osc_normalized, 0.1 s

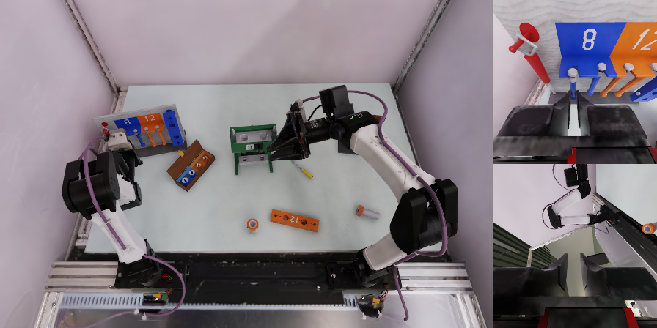R 243 -38 311, -12 96 -24, -25 -26 -93, 26. L 413 432 79, 96 22 -15, 22 -98 0, 10. Camera -179 16 960, 51 2 -86, 1 -100 -1

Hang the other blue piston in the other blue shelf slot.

[0.000, 0.000, 0.000, 0.000, 0.000, 0.000, 0.38, 0.000, 0.000, 0.000, 0.000, 0.000, 0.000, 1.00]
